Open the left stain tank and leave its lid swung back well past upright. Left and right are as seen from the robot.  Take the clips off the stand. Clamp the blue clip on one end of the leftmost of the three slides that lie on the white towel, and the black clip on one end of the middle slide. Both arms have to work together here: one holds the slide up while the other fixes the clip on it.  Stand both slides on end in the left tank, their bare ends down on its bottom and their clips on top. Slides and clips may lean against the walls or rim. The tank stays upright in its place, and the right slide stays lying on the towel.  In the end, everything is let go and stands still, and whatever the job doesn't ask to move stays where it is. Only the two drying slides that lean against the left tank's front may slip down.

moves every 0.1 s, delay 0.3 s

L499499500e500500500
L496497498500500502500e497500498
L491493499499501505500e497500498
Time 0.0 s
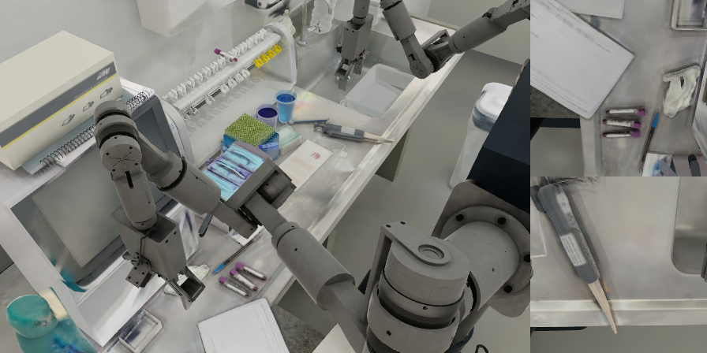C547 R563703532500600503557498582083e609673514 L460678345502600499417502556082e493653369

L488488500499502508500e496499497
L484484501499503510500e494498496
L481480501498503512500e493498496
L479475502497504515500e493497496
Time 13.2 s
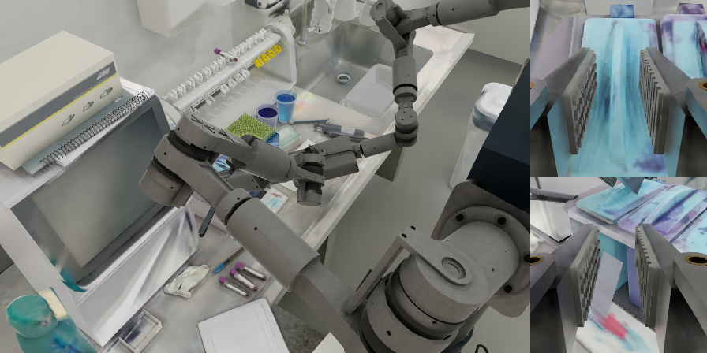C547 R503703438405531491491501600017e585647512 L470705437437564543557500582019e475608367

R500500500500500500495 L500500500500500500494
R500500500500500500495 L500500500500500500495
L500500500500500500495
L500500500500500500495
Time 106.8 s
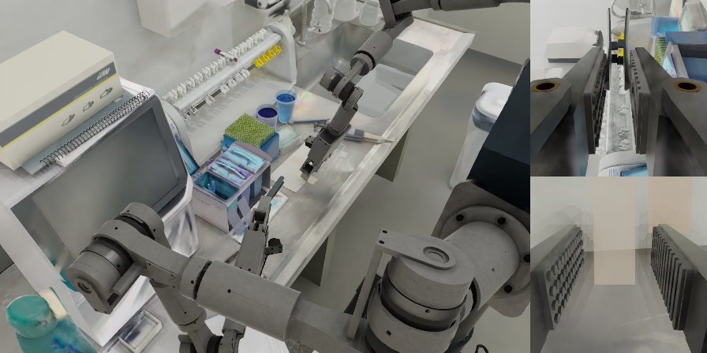C547 R531734470478596519564500576037e584637516 L502690408519501598499600499012e457624339

R501500500498500497500 L506499502500501500500e499499497
R501500500498500497500 L505499502e498498496
L502499501
R501500499498500498500 L502499501500501500500
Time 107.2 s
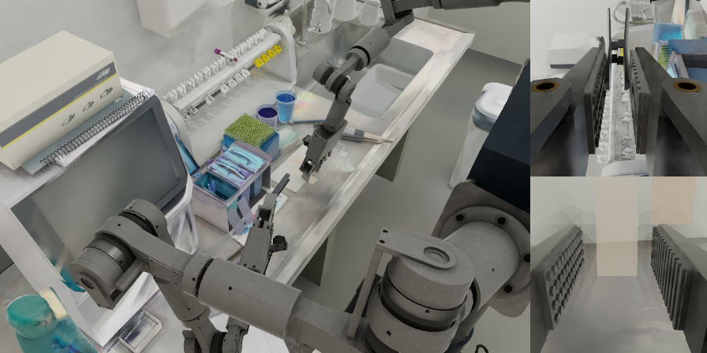C547 R532734469484598514565500576037e584637517 L505689409521500598500600500012e457624340

R502500498496500496500 L503499502
R501500499496500495500 L503500501
R501500499497500496500 L503500501
R501499499497500497500 L503499501
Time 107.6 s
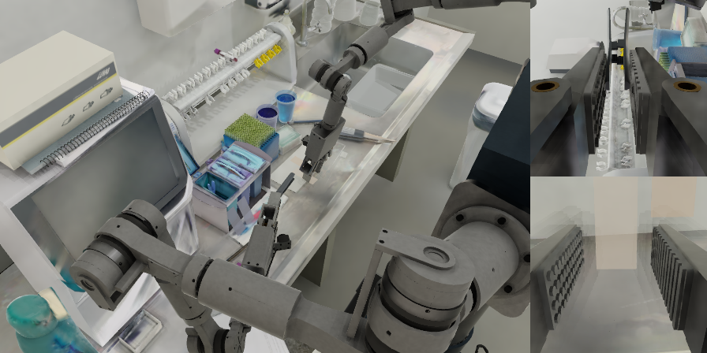C547 R533734468487599510564500577037e585637518 L507689410522500598500600500012e457624340

R501499500498500498500 L503499501500501501500
R501500500498500497500
R502501498497500496500 Le497500494
R501500498497501497500 Le497500493
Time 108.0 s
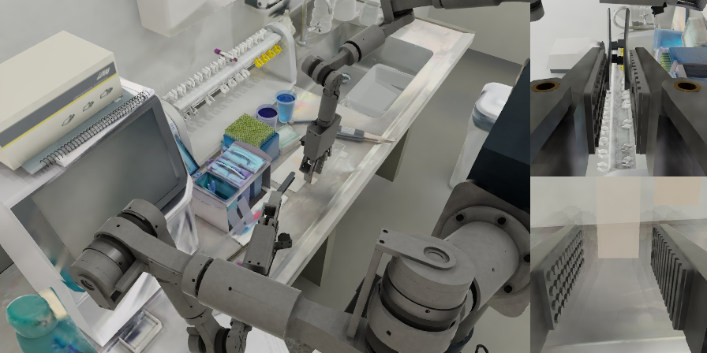C547 R533734468493600505564500576037e585637518 L507689410522500598500600500012e457624340

R501500499497500497500
R501501500
R500502500
R500502500
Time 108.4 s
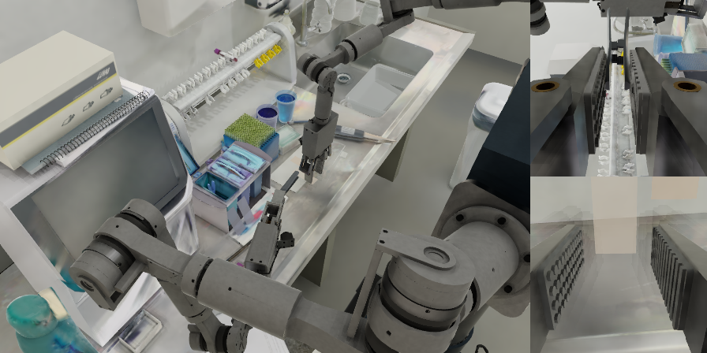C547 R534734467498600501565500576037e585637518 L509688410523500597499600500012e457624340

R500502500
R500502500
R500502500
R499502500
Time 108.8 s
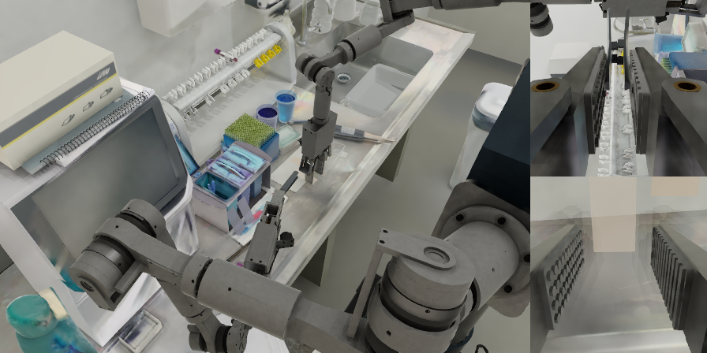C547 R534735467500600500565500576037e585638518 L508688411523500597499600500012e457624340

Le498501494
Le498501494
hold
hold
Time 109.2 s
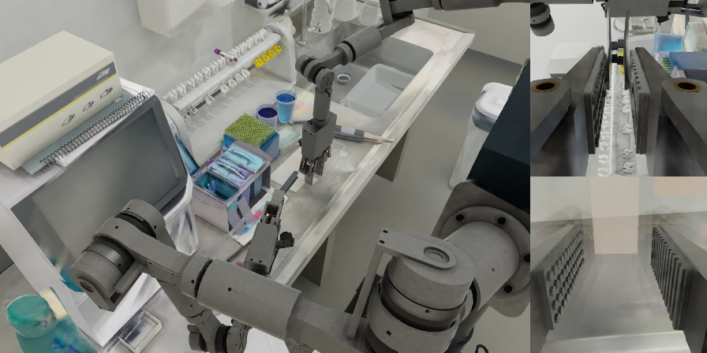C547 R534736467500600500565500576037e585638518 L508689411523501597499600500012e457624339

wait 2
R501503500
R502506499500499499500
R502506499
R501505499
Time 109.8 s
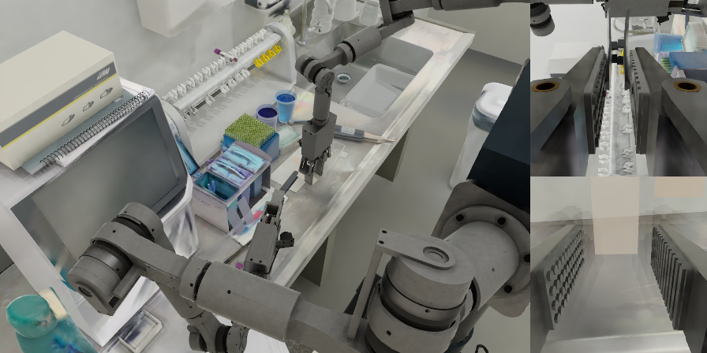C547 R534736467499600500565500576037e585639517 L508689411523500597499600500012e456624338

R500504500
R500504500
R500503500500500500495
R500501500500500500495
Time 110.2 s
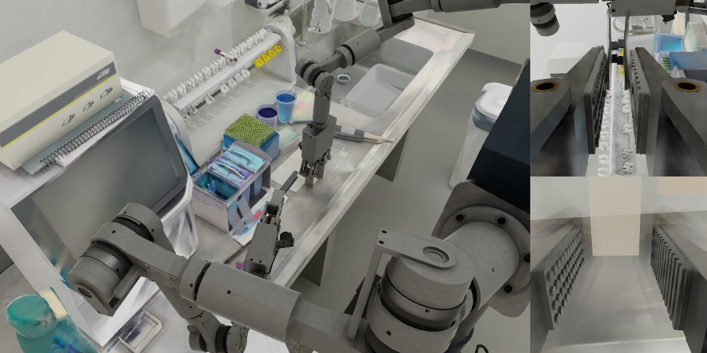C547 R535738467500600500564500577037e585640517 L508689411523500597499600500012e456624338

R500500500500500500493
R500500500500500500493
R500500500500500500493
R501501500500500500493
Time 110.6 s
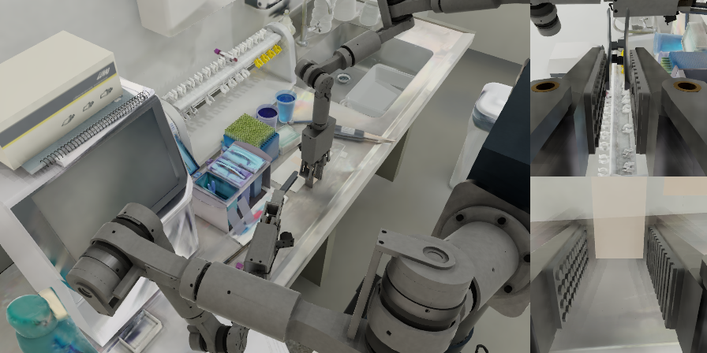C547 R534739466500600500564500577032e585640517 L508689411523500597499600500012e456624338

R501500500500500500494
R500500500500500500495
R500500500500500500495
R500500500500500500507
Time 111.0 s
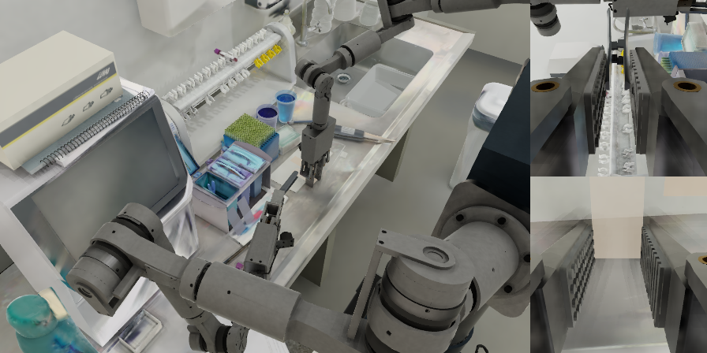C547 R534739466500600500564500577025e585640517 L508689411523500597499600500012e456624338

hold
R500494500
R501488500
R500489501
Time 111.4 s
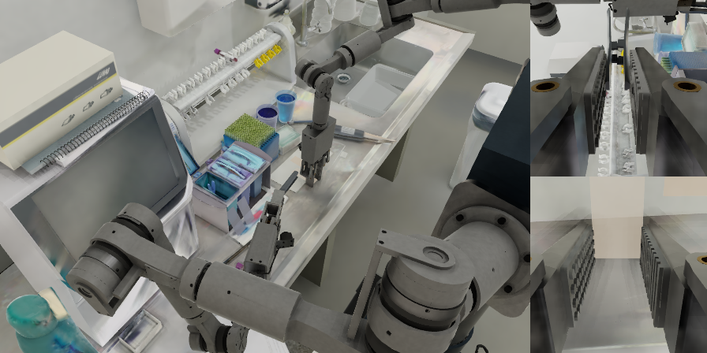C547 R534739466500600500564500577025e585640517 L508689411523500597499600500012e456624338

R498488500500498501500
R499486500500495500500
R499486500500494500500
R499486500500495501500
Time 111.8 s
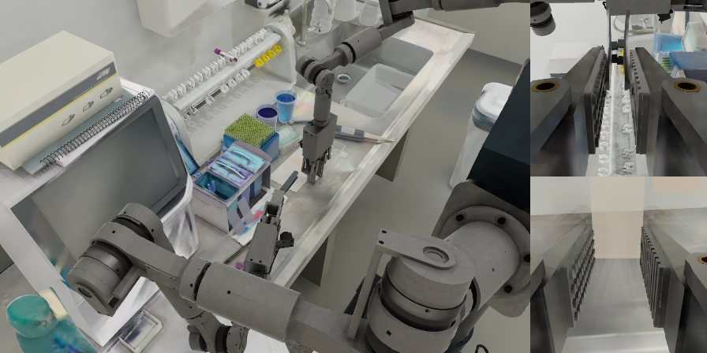C547 R535736467500600500563500577025e585638518 L508689411523500597499600500012e456624338

R499489500500496500500
R499490500500494500500
R499487500500492500500
R499486500500492500500
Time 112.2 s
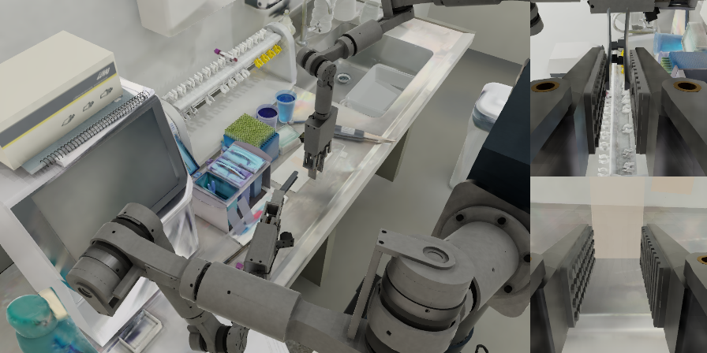C547 R535730467500600500556500583025e584634519 L508689411523500597499600500012e456624338

R498485500500492501500
R499492500500495500500
R499492500500495500500
R500487500500492500500
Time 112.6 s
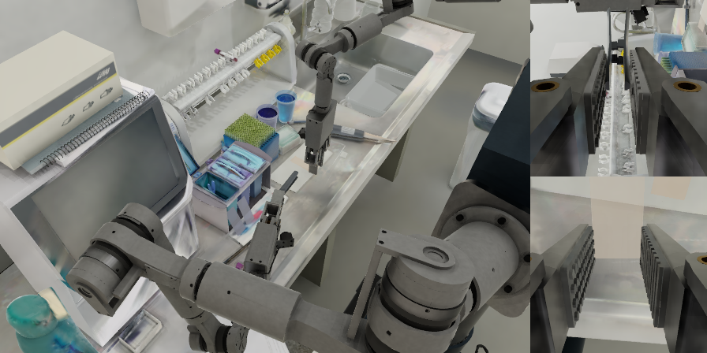C547 R535725467500600500547500588025e584631519 L508689411523500597499600500012e456624338

R499485499500491500500
R498486500500492501500
R499486499500491501500
R499486498500489500500
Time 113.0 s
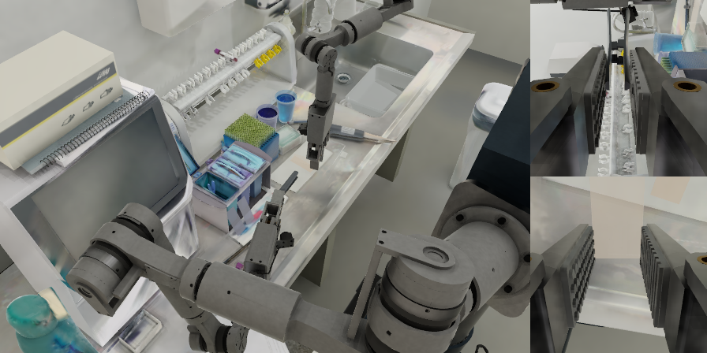C547 R535720467501600500537500593025e583628520 L508689411523500597499600500012e456624338

R498486498500489500500
R498490499500493500500
R498491497500492500500
R498488494500489500500
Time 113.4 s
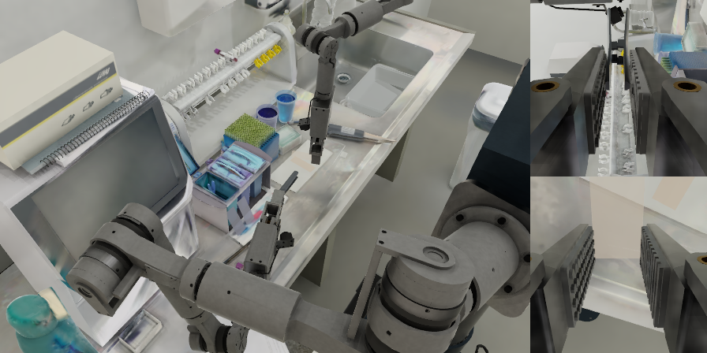C547 R535714466500600500520500598025e582624520 L508689411523500597499600500012e456624338

R497488494500489501500
R497489493500488501500
R497490492500487500500
R497492492500489500500
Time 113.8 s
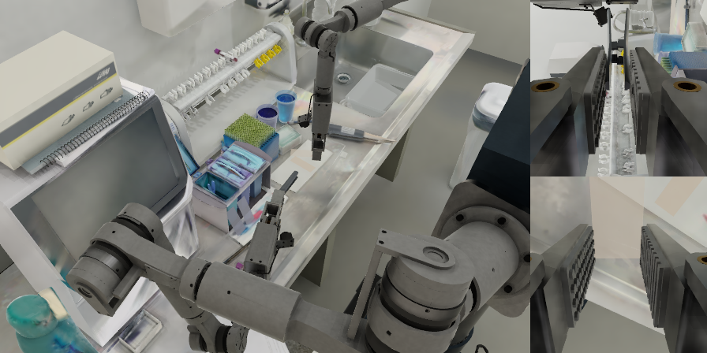C547 R534710465500600500508500600025e581621519 L508689411523500597499600500012e456624338

R497491492500489500500
R496490491500487500500
R496492492500489500500
R497491492500489500500
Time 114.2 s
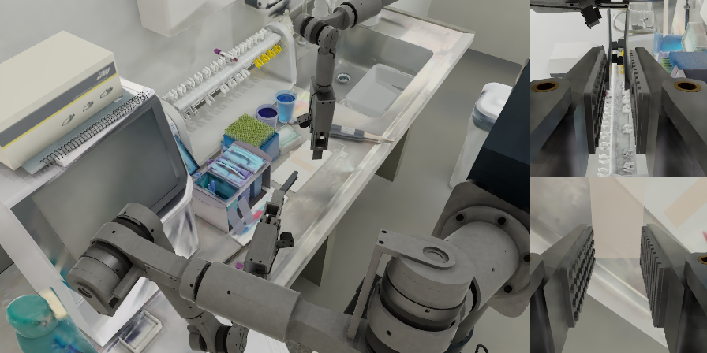C547 R533706461500600500486500599025e579619517 L508689411523500597499600500012e456624338

R497490491500487500500
R497492492500489501500
R497492492500489501500
R497490491500487500500
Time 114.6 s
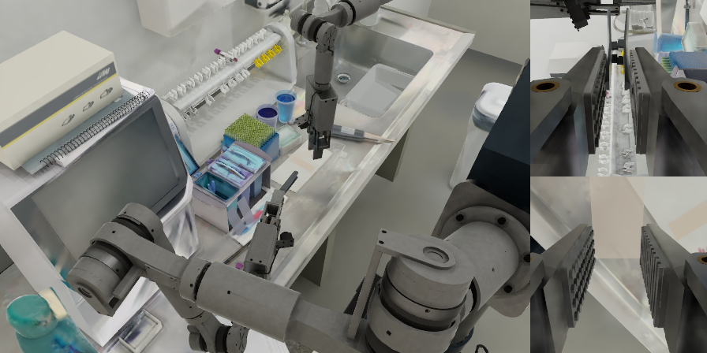C547 R532702457500600501467500594025e577616514 L508689411523500597499600500012e456624338

R497491492500489500500
R497492492500489500500
R497491490500487500500
R497491492500489500500
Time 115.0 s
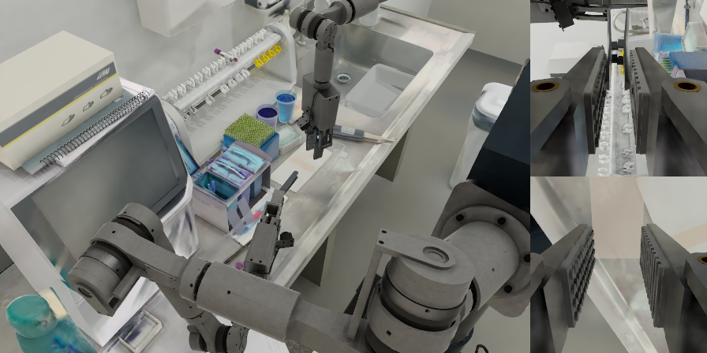C547 R531698454500600501451499587025e575614512 L508689411523500597499600500012e456624338

R497491492500489500500
R497491491500487500500
R497492492499489500500
R497491492499490500500
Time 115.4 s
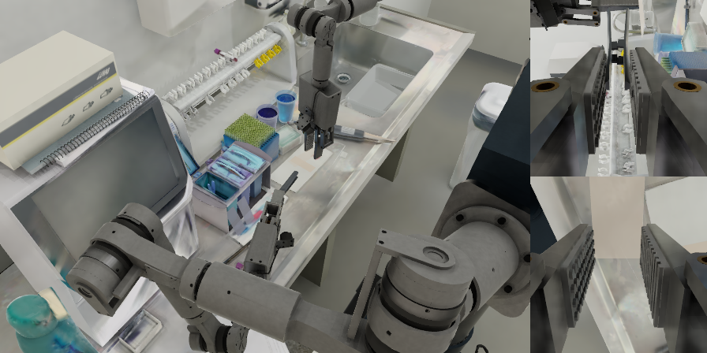C547 R530695451500600501436499576025e573612509 L508689411523500597499600500012e456624338

R497490491500487500500
R498494493500491501500
R498495495500494501500
R498493494500492500500
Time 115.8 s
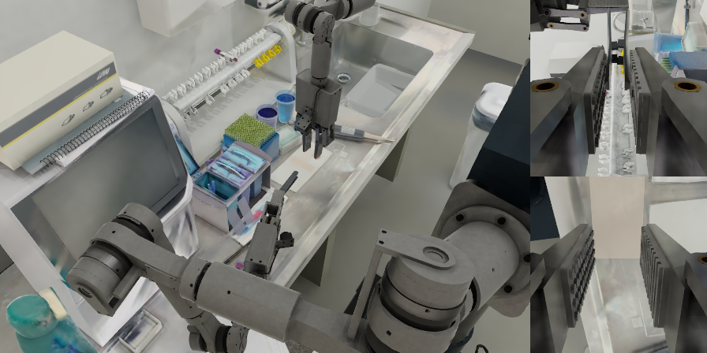C547 R529692448500600500424500565025e571611506 L508689411523500597499600500012e456624338

R498495495500494500500
R499497497500496500500
R500498498
hold
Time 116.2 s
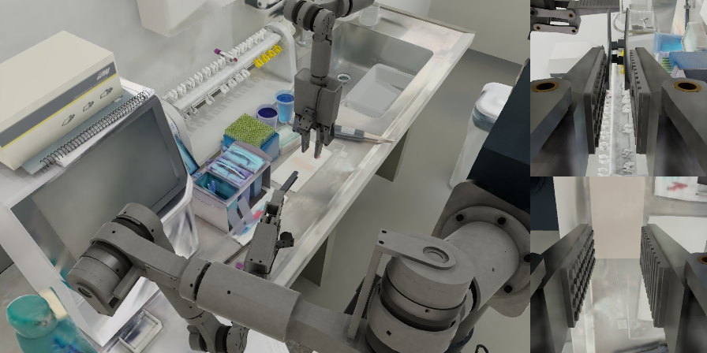C547 R528689445500600500417500555025e570609504 L508689411523500597499600500012e456624338

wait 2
L497499504
L495498507
L499499507
L503500507
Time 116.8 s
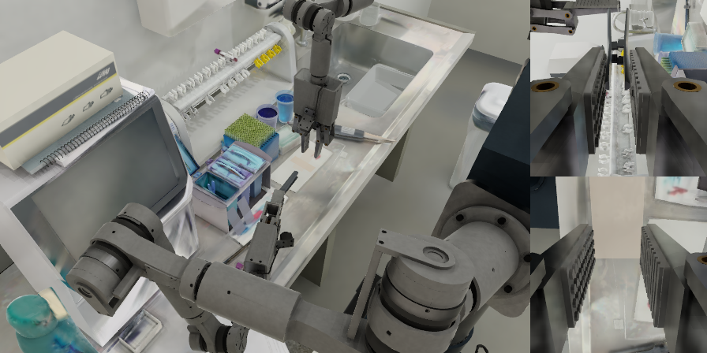C547 R528688445500600500415500553025e570609504 L508689411523501597499600499012e456624338

L505500506
L505500506
L504500506
L504500506
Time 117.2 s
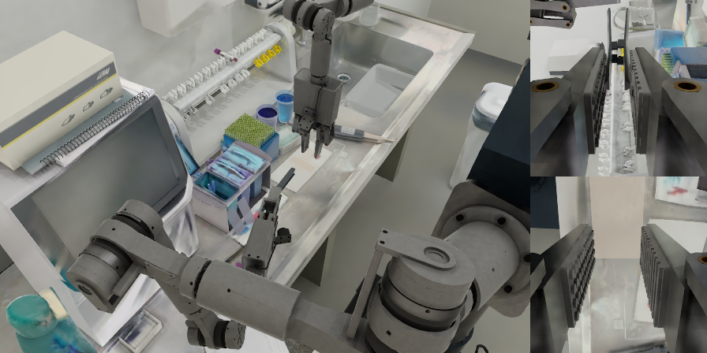C547 R528688445500600500415500553025e570609504 L507688413522501598499600500012e457623339

L504500505e500502498
L504500505e499502498
L503500506
L504501505
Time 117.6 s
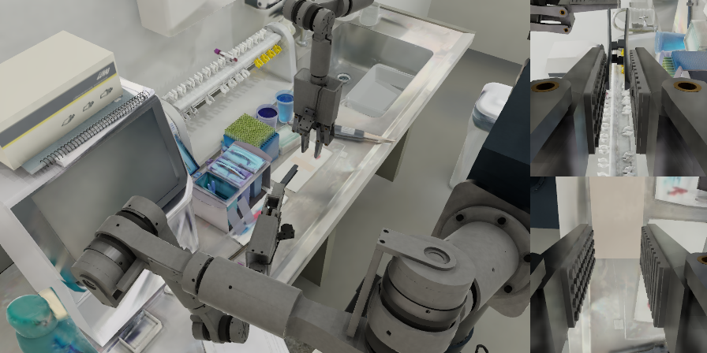C547 R528688445500600500415500553025e570609504 L509688416522501597499600500012e457623341

L502500502500500500530
L501500500500500499530
L500500500500500500521
hold
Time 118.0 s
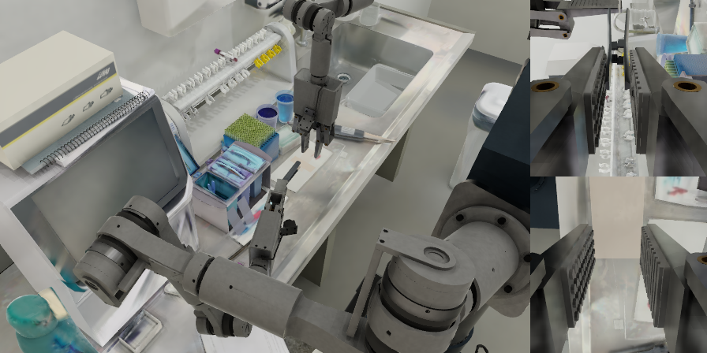C547 R528688445500600500415500553025e570609504 L510688418522500597499600500016e458624341

hold
hold
hold
hold
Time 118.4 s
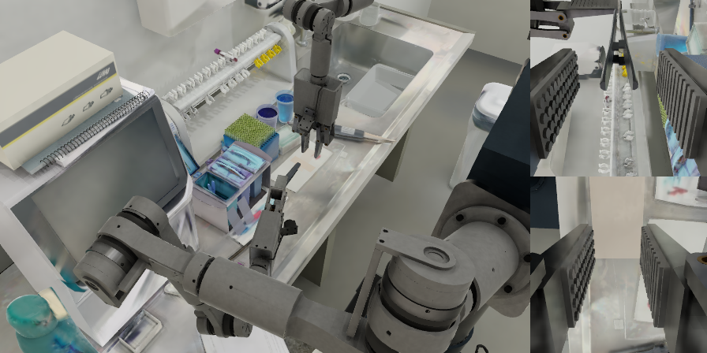C547 R528688445500600500415500553025e570609504 L510688418522500597499600500042e458624341

hold
R496500502500496500500 L500500500504500517500
R493500504500493500500 L500500500508500533500
R494500504500494500500 L500501500507500529500
R494500503500494500500 L501501500506500526500
R494500502500494500500 L501500500506500527500
R495500502500495500500 L500500500506500525500
R496500502500495500500 L500500500505500520500
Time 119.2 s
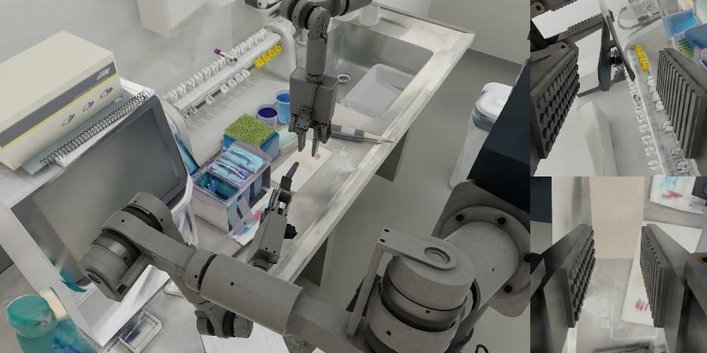C547 R526688446500600500411500545025e570608503 L510689418522500598458590509042e459624343

R496500502500496500500 L501500500504500518500e499499499
R496500502500496500500 L500500500504500518500e499499499
R496500501500496500500 L499500500504500516500
R496500501500497500500 L500501500503501515500
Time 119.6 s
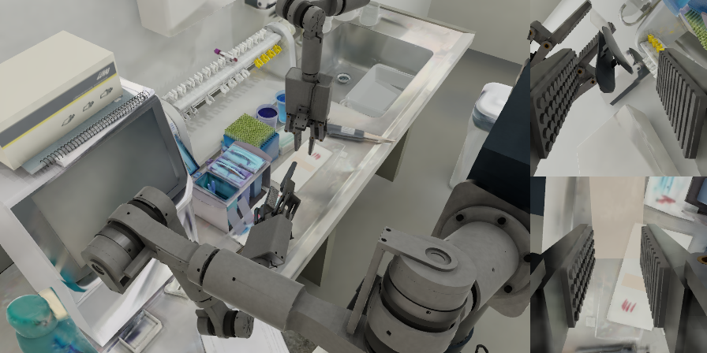C547 R524688447500600500407500538025e569608503 L510689418522500597429568516042e460624346

R497500501500497500500 L501500500503500514500
R498499501 L500500500503500512500
R498499501500498500500 L500500500502500508500
R498500501 L500500500502500508500
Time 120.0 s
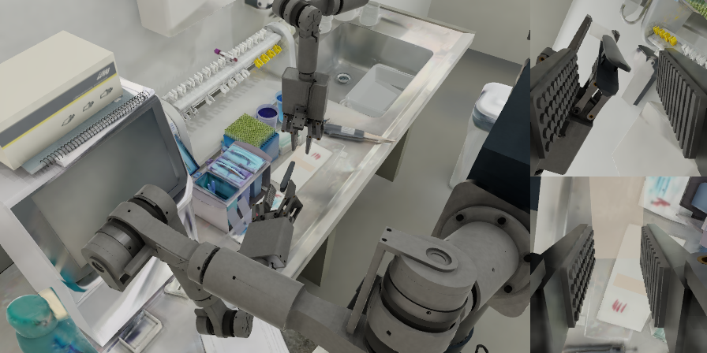C547 R522689447501600500405500533025e569608502 L510689418523500597414547520042e460623346

R498500501500498500500 L501500500502500510500
R498500500500497500500 L501500500502500510500
R497500500 L500500500502500509500e498500497
R497500501500498500500 L500501500502500509500e498500496
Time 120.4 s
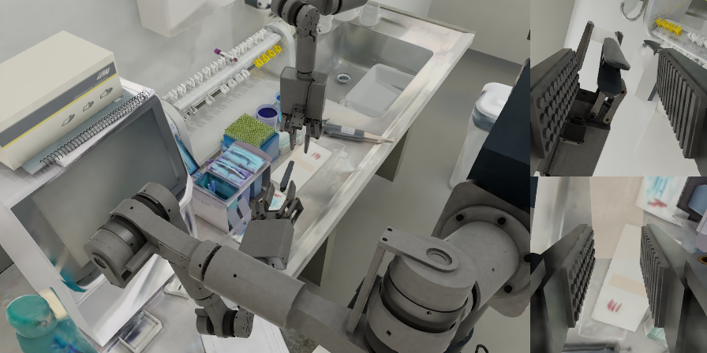C547 R521688448501600500405500530025e569608502 L510689418522500597408533521042e461623347

R498500501500497500500 L499500500503500509500
R498500500 L500500500502500510500
R498500500500498500500 L500500500502500510500
R498500501 L500500500502500509500
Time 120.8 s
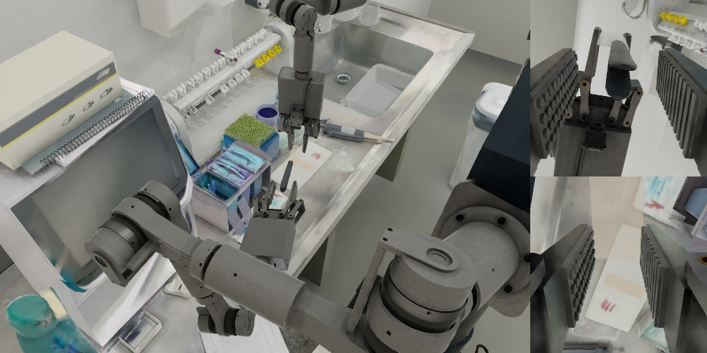C547 R520688448501600500403500526025e569608501 L511688419523500597404518523042e461623348

R498500501500498500500 L500500500502500509500
L500500500501500505500
hold
hold
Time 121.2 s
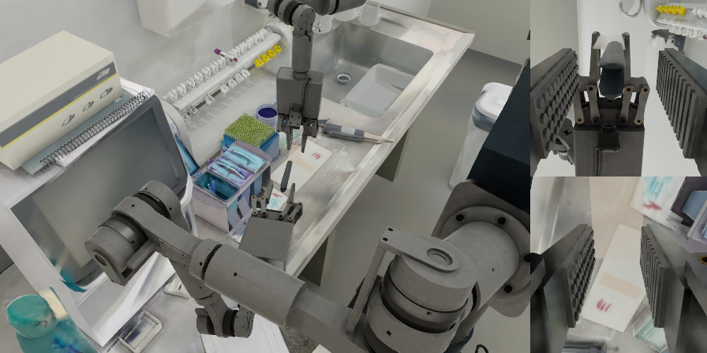C547 R519688448501600500403501523025e568608501 L510688418522500597403500522042e461623348

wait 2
L503501499
L505501498
L503501499500500500495
L501501500500500500495
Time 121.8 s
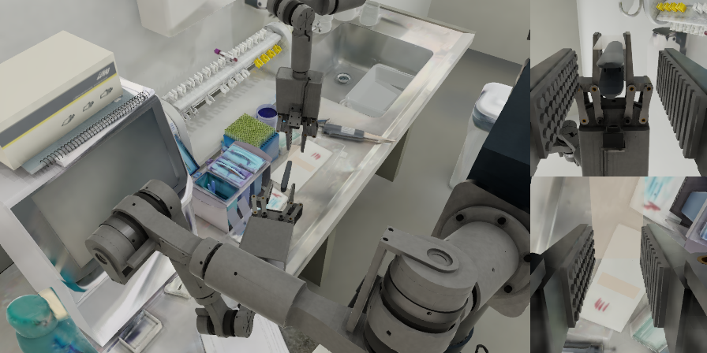C547 R519688448501600500403501523025e568608501 L511688418522501597403499522042e461623348

L500500500500500500493
L500500500500500500493
L500500500500500500495
L500500500500500500493
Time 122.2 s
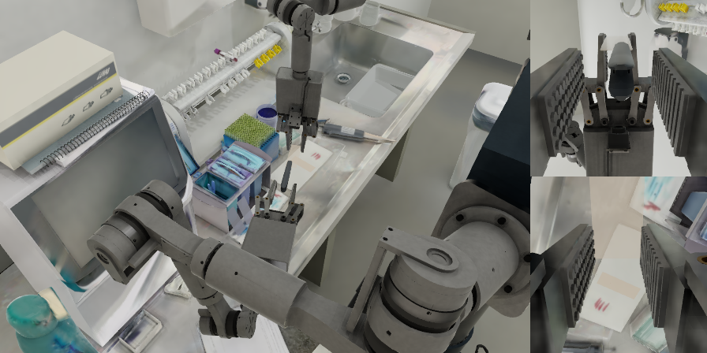C547 R519688448501600500403501523025e568608501 L512689418523501597403499523036e462624349

L500500500500500500493
L500500500500500500495
L500500500500500500493
L500500500500500500493
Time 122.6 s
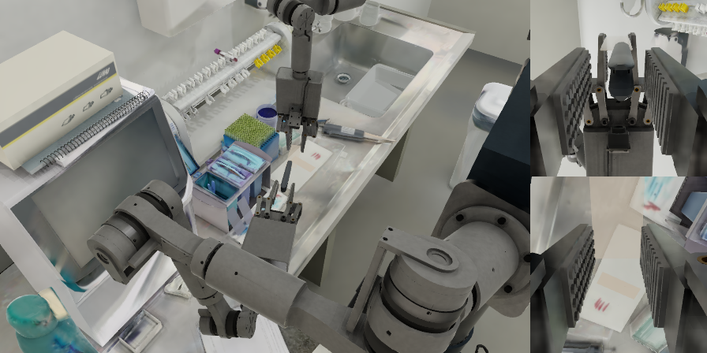C547 R519688448501600500403501523025e568608501 L512689418523501597403499523026e462624349

L500500500500500500493
L500500500500500500494
L500500500500500500495
L500500500500500500495
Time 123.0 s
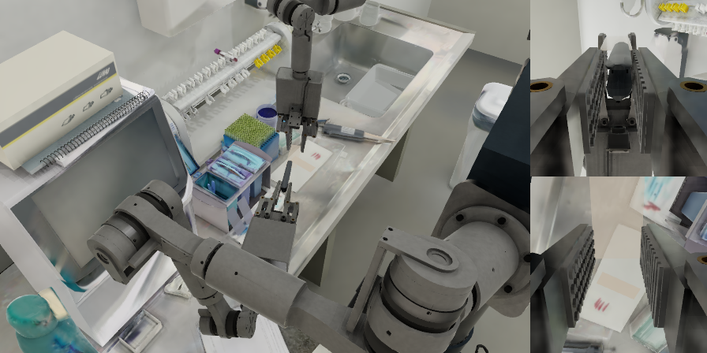C547 R519688448501600500403501522025e568608501 L512689418523501597403499523014e462624349

L500500500500500500495
L500500500500500500507
hold
hold
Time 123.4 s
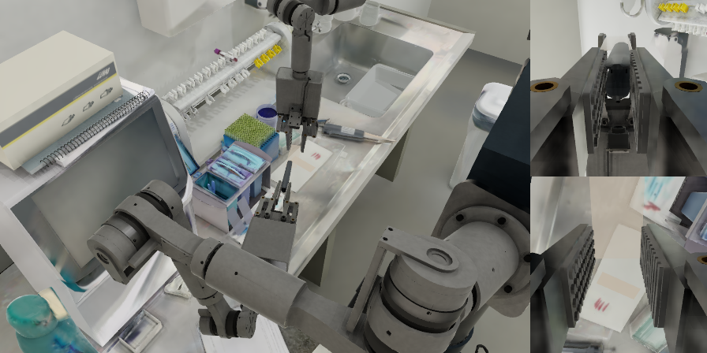C547 R519688448501600500403501522025e568608501 L512689418523501597403499523012e462624349

R500500500500500500518
R500500500500500500518
R500500500500500500514
hold
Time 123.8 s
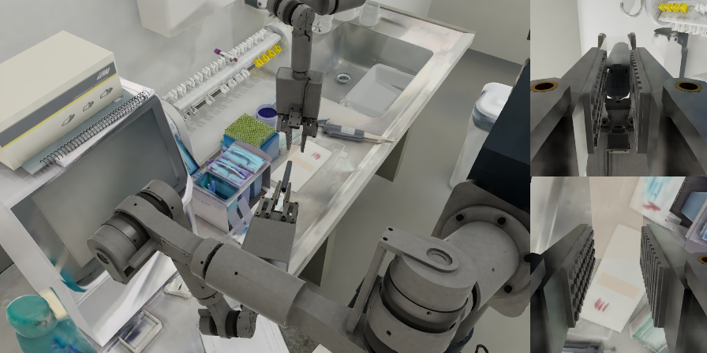C547 R519688448501600500403501522026e568608501 L511689418522501597403499522012e462624349

hold
hold
hold
R500494503
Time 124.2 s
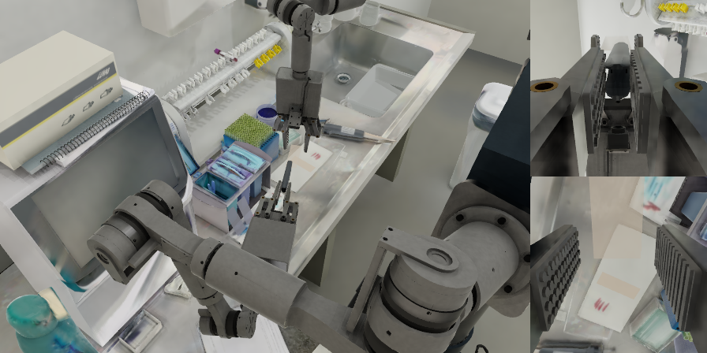C547 R519688448501600500403501522041e568608501 L511689418522501597403499522012e462624349

R501489505
R500492504
R501494506
R504492508
R504491510 Le497501494
R504492510 Le496501493
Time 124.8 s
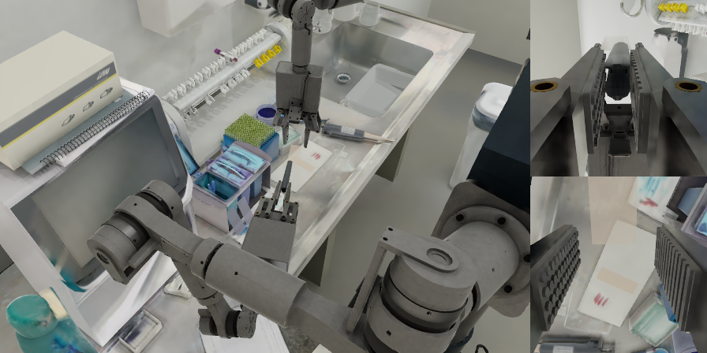C547 R519685450500600500403500523041e569606502 L511689418522501597403499522012e462624348

R503493508
R503495509 L499500499500501501500
R505497511 L498499499499502501500
R506497513 L498499500
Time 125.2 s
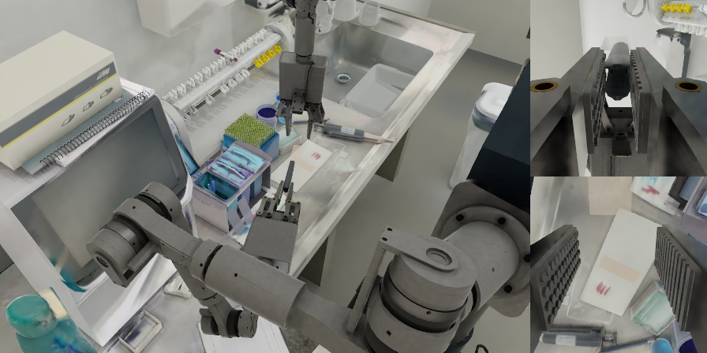C547 R521682454500600500403500523041e571604506 L513689418523501597403500523012e461624348

R506497513 L498498500499501501500
R506497512 L498498499498502502500
R506497512 L497498499
R504498508 L498499500
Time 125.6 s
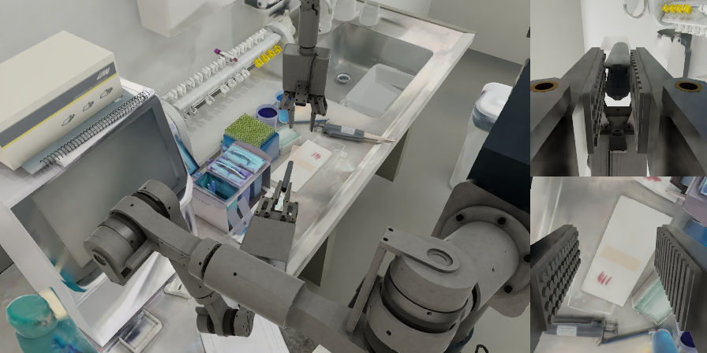C547 R523680458500600500403500523041e573603510 L512689418524502597403499524012e461622348

R504498508 L497498500497502502500
R505497511 L495496499495504503500e494474493
R506497513 L493494500496504504500e494472492
R506497512 L493494500496504504500
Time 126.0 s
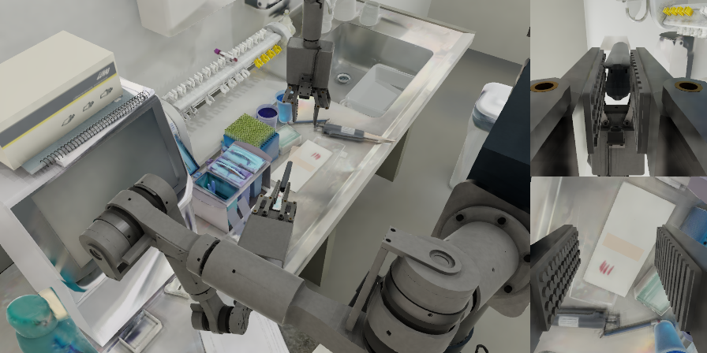C547 R525679463500600500403500523041e576602514 L511689417527507596404497527012e460617347

R504497510 L495495500497504503500
R504497510 L493494500495505505500
R506497512 L491493500492507506500
R506497512 L489490501493507506500
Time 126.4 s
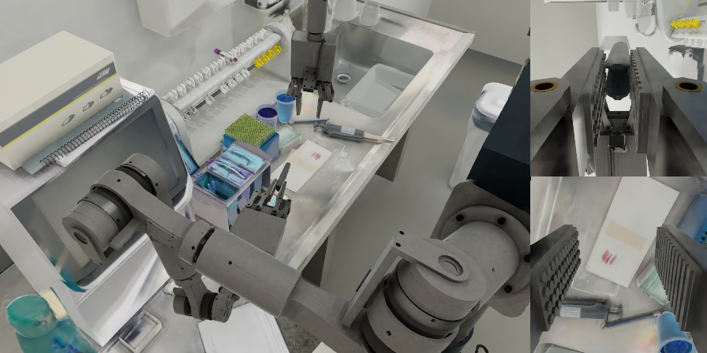C547 R527677468500600500403500523041e579601518 L509687417531513594405495532012e459607347

R504498509 L490490502493507507500
R503498506 L490490502491508508500
R502499504 L492491502493507506500
R501500502 L493491503494506507500
